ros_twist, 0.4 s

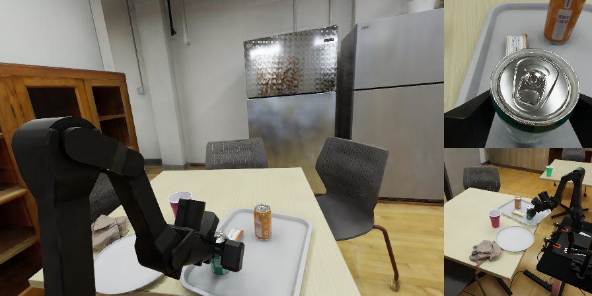R 372 -48 77, 81 -10 -57, -14 -99 -2, 54. Camera -96 -251 479, 92 32 -24, 30 -95 -10

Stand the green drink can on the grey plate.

twist: {linear: {x: -0.003, y: 0.113, z: 0.061}, angular: {x: 0.00, y: 0.01, z: 0.30}}
gripper: {position: 0.042}
